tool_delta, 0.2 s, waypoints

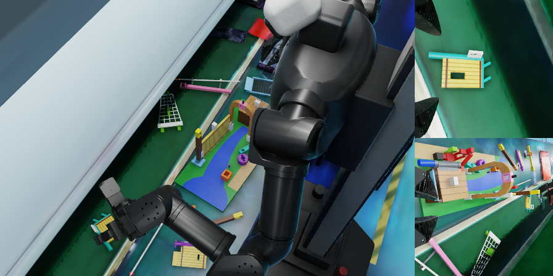R 216 1076 1070, -59 57 -57, -70 0 72, 22. L -286 1187 464, -41 88 24, 76 18 63, 84. Camera 1265, 0 83 56, 100 0 0

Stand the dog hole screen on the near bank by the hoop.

R500500500500500500499 L498498505497500498501
